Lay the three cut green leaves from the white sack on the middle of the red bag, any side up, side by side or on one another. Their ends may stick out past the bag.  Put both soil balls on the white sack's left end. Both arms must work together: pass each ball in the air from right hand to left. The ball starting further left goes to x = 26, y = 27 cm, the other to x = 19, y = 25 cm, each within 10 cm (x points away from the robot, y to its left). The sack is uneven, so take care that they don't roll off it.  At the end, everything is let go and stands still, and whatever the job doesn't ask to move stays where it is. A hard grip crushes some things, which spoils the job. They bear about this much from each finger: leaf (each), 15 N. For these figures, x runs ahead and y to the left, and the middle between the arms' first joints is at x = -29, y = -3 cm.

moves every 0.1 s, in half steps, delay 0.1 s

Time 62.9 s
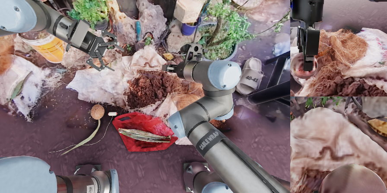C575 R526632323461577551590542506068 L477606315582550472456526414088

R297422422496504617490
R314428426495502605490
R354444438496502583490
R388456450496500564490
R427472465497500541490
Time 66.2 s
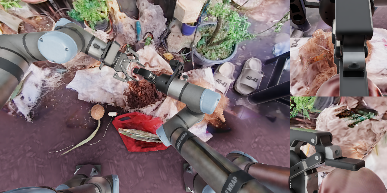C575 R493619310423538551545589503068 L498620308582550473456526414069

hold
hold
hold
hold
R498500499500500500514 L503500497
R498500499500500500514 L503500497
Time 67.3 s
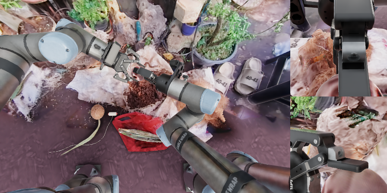C575 R493619310423537551545589503082 L498620307582550472456525414068

R589482465499504492500 L406542531495476503490
R623500483499512476500 L375558515486444507490
R650520505500520463500 L349572496478416510490
R669548535498528449500 L333576478473388514490
R682568556497534438500 L324578465469372516490
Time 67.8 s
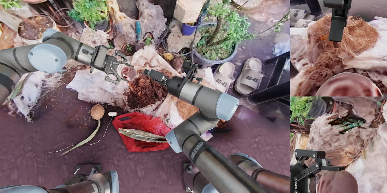C575 R510618308430545556554584500082 L481628310585552490478518404068

R687584573497538432500 L319580455467362517490
R689594583496540426500 L318580449466356519490
R673602590496540426500 L318580447466354519490
R659606594496540426500 L316582445466354519490
R633614596497538429500 L338586453470364517490
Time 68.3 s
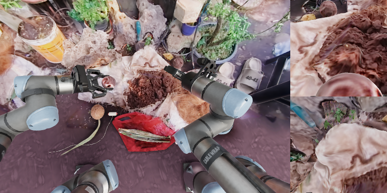C575 R537631320463565566579560486082 L454641303568563538547503412068

R612618596497536432500 L359590463473374514490
R588624597497534435500 L393598475476386514490
R568626599497534438500 L418606486478394513490
R553624596498532443500 L440606494480406512490
R542622593498530446500 L457604498484416510490
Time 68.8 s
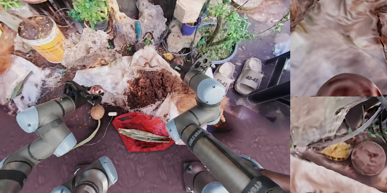C575 R551649335499572569590530469082 L436656299531575559589498455068

R531602575498524456500 L470586501488438508490
R522584560498518465500 L482572500493456505490
R515556538499512476500 L487556500495474503490
R509536523499508486500 L493548499499486502490
R504522511499504492500 L496534499499492502490
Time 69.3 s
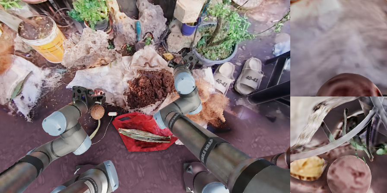C575 R555661345521571568590513459082 L433668299513579560598500480068

R502512504 L497522500
R502508501 L497512500
R500506500 L497506500
R500506500
hold
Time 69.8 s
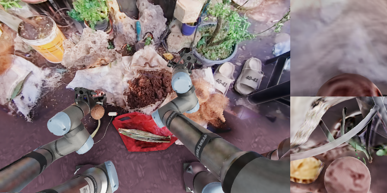C575 R556662346523571567590511458082 L432670299511579561598500482068

hold
hold
hold
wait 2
R502508510500502503500 L502500501500500500516
R507520519 L502500501500500500516
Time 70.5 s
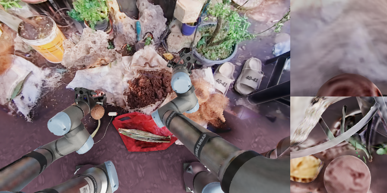C575 R555663345523571567590511458082 L432671299511579560598500482068

R513534534502506507500 L502500501500500500516
R517546545502508507500 L502500501500500500516
R517550548502506507500 L498484493500500500515
R517550548502506504500 L496468483
R515546544 L493442468
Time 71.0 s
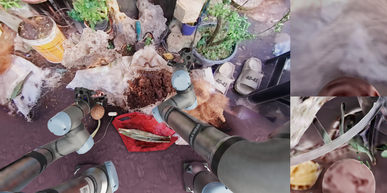C575 R557668350522571567589513456082 L432670299511579560598500482084

R517544543 L492422454
R515540538 L493422452
R513538534 L495428456
R509526526500500500460 L496450468
R506518518500500500460 L498470477
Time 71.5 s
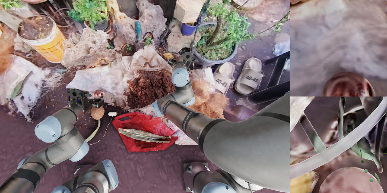C575 R559674356523571567588514455082 L431660294511579561598500482084

R504510511500500500460 L500484487
R503504505 L501494493
R503504503500500500460 L501498496
R502502501500500500460
R503502500500500500460
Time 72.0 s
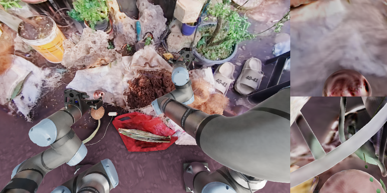C575 R560676358523571567588514455069 L431657292511579560598500482084

hold
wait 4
R508492491 L506482499504512498500
R514482480 L510466498505526497500
R515466466 L524430496512552492500
R515452458 L535398495519574490500
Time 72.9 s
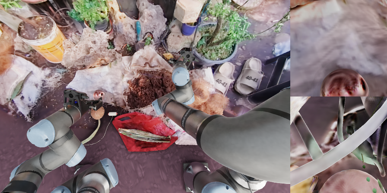C575 R560675357522571567588514455069 L432655291516578560597499475084

R504426446 L557368503524600486500
R493406434 L575346513531618484500
R482390425 L598342532537632481500
R476378417 L615342549539640478500
R461376415501496508490 L631350568541646477500
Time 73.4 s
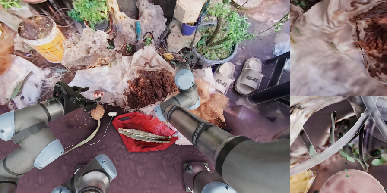C575 R560664349522571567588514455069 L440639292549570552574499432084

R448376412501492514490 L644360584541650477500
R414382413503482531490 L652368593541652477500
R381388411503472547490 L657376600539654475500
R349396410504462564490 L649390593535642477500
R324400411504452576490 L637404586532628480500
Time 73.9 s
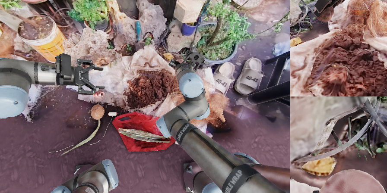C575 R550646336510572568589524461069 L460618304582556512507511401084

R309400411505448585490 L609426565524602484500
R299400410505444590490 L585442551519578487500
R297400409504442592490 L557462532512552492500
R297400409505442593490 L534478518508530494500
R315408416505446585490 L518488510505516497500
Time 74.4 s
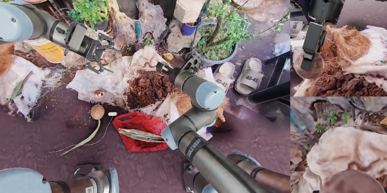C575 R518631322456562565574566487069 L476607314583550475458524412084

R334418421504452576490 L509494505501508498500
R371434436502462559490 L506498502
R399448449501470545490 L503498500
R433464468501482530490
R461478481502488517490
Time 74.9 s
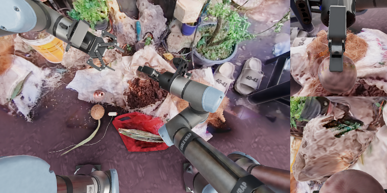C575 R498621313427542554551586501069 L477606315582550472456525414084

R479488490502494510490
R491494495
R496496499
hold
hold
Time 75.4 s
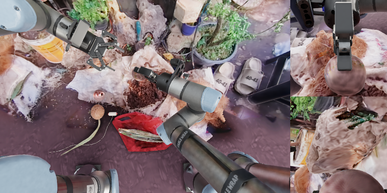C575 R494619311423538551546589504069 L477606315582550472455525414084

hold
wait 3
L514508496
L529518490
L555532481
L577544470
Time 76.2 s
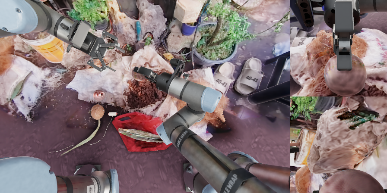C575 R494619311422537551545589504069 L478607314582550472456525414084

L584546468
L584546468
L580544470
L577542473
L570538475
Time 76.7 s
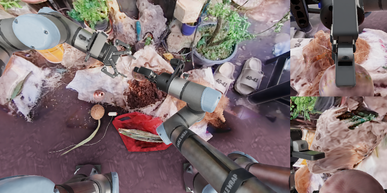C575 R494619311423537551545589504069 L491614310582550472456525414084

L562534479
L545524483500500500460
L530514489500500500460
L516508493500500500460
L508504496
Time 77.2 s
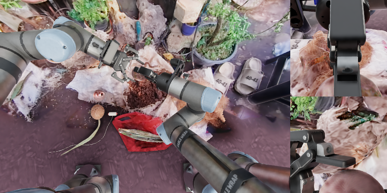C575 R494619311423537551545589504069 L498618307582550472456525414072

L504502498500500500460
L504502498500500500460
L504502498500500500460
L503502497500502500460
L503502497
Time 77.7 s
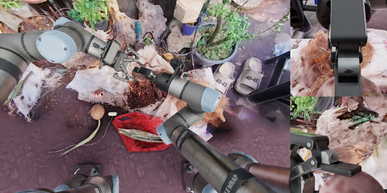C575 R494619311423537551546589504069 L498618307582550473456526414069

L503502497
L503502497
L503502497
R500500500500500500514 L504502498
R500500500500500500513 L504502498
